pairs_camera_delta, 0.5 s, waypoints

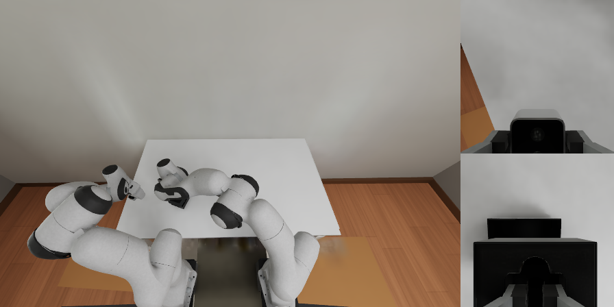R -324 256 1127, 6 74 67, 93 19 -30, 12. L -597 253 1123, -2 62 78, 94 28 -19, 42. Camera 1154, 2 -62 -78

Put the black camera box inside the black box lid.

R: position x=+1 y=-1 z=+1 rotation rx=-0.1 ry=-0.8 rz=-0.2 grip=+9 | L: position x=+0 y=+0 z=+0 rotation rx=-0.3 ry=-0.1 rz=-0.2 grip=-3
